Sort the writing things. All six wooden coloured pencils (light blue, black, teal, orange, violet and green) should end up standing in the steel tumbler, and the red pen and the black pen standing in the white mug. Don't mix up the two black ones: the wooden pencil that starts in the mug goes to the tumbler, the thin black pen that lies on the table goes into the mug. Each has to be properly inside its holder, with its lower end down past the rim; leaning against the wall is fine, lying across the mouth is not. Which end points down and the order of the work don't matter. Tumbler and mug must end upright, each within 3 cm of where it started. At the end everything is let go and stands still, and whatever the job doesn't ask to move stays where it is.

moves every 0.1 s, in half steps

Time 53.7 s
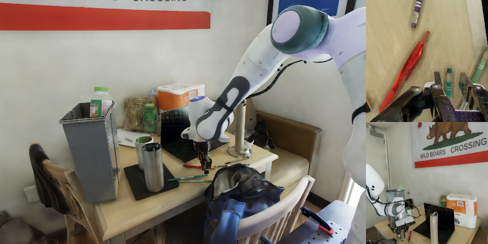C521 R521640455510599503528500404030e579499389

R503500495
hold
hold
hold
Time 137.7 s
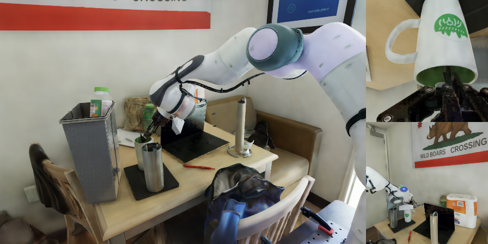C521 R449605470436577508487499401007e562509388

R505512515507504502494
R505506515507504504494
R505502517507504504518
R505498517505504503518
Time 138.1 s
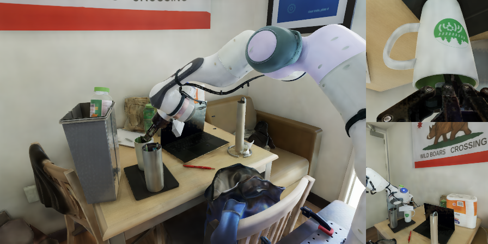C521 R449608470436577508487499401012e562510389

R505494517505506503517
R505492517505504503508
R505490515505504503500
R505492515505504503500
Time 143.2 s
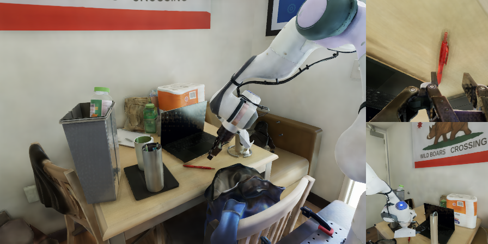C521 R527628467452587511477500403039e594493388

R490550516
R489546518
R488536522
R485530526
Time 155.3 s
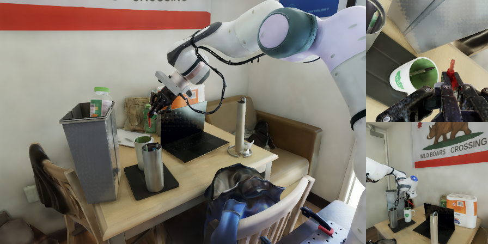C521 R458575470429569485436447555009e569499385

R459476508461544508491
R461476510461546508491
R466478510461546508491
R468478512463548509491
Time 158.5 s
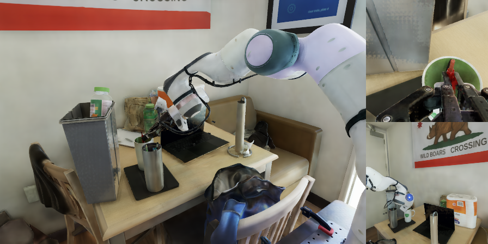C521 R450603471418557498498500600013e563510389

R495510512501508504515
R495510512501508504507
R495510510503508503500
R497510509502506501500
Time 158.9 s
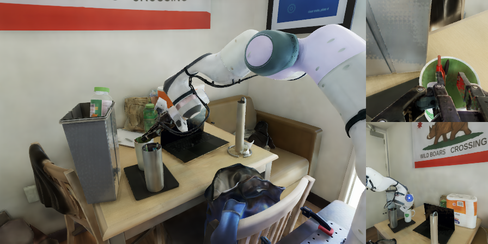C521 R449603471417556500500500600024e563511390

R497508505
R499504504
hold
hold
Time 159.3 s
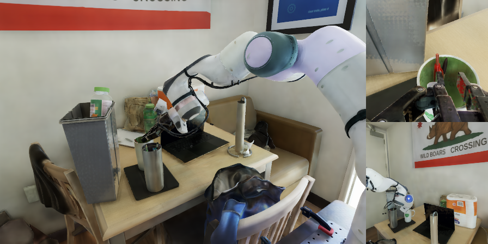C521 R449604472417556502502499600024e562512390

hold
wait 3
R501476498
R501452498
R507412496500500500540
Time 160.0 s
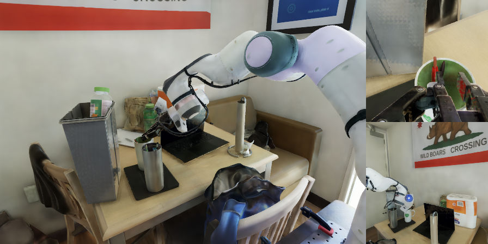C521 R448602473417556503502498600025e563510389

R517378493498500499540
R534356488498498499540
R552352478494496495540
R562376471494496493540
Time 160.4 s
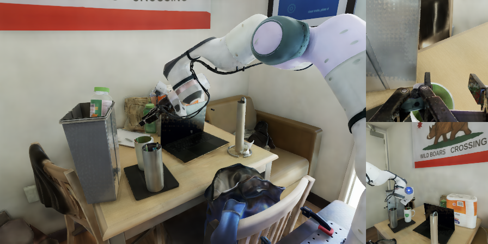C521 R449581476415553505503496600059e566503386

R565400468491496492534
R554446465491496490525
R542480464491496490516
R532502467491496490507
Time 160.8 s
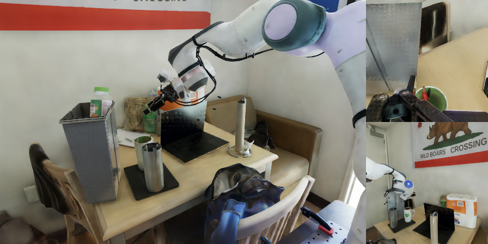C521 R453570475415553505504496600089e570495382

R524512470491494492500
R524510474491494492500
R522504477494496493500
R520500482494498495500
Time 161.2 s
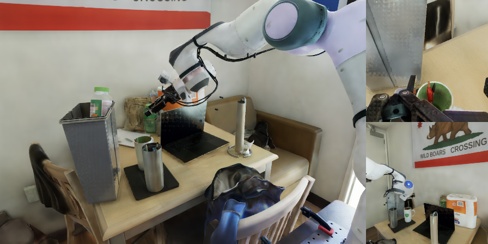C521 R455572473416555503502498600089e570495381

R512494486
R507494489
R503498495
hold
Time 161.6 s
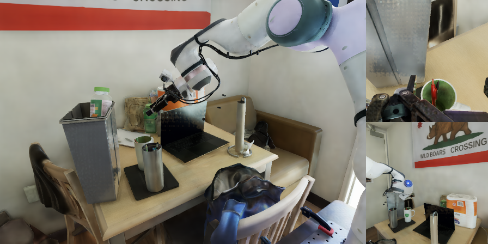C521 R457571472417556502502500600089e571493380

R498504501
R497504503
R495502506
R495500506
R495500506
R495500506
R495500506
R495500506
R495500506
R495500506
R495500506
R495502506
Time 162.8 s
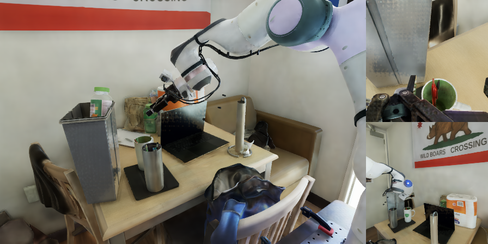C521 R457571471417556502502500600089e571493380

R497502503
R497502503
hold
hold
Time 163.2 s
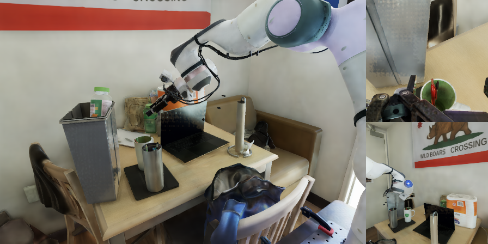C521 R456572472417556502502500600089e571493380

hold
hold
hold
hold
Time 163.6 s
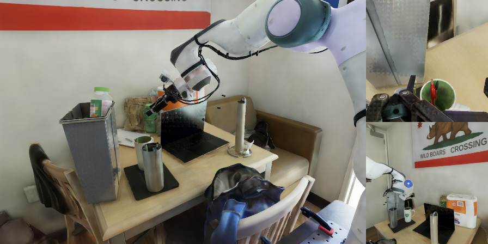C521 R456572472417556502502500600089e571493380

hold
hold
hold
hold
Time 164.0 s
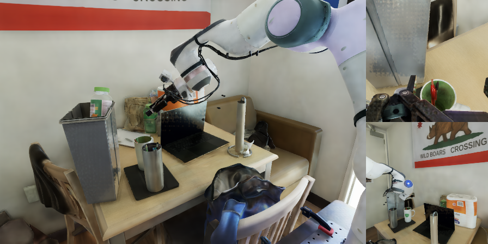C521 R456571472417556502502500600089e571493380

hold
hold
hold
hold
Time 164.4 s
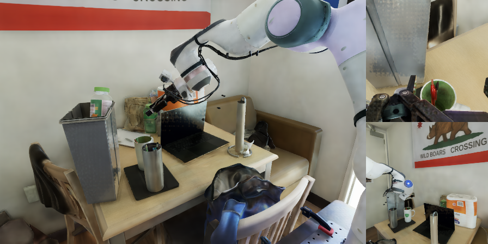C521 R456571472417556502502500600089e571493380

done
